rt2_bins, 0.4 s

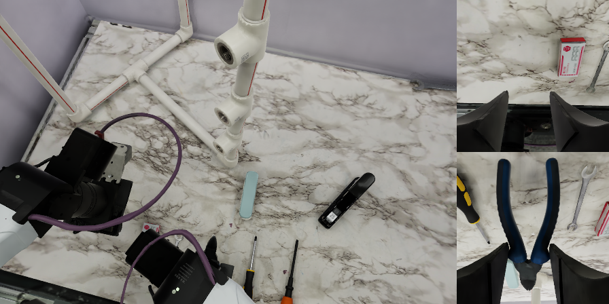R 168 50 88, -4 2 -100, 2 100 2, 49. L 213 259 105, 19 1 -98, 2 -100 0, 50. Camera 150 5 746, 37 8 -92, 22 -97 1

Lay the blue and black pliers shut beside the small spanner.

0 137 129 93 128 129 130 238 128 128 128 128 128 128 111
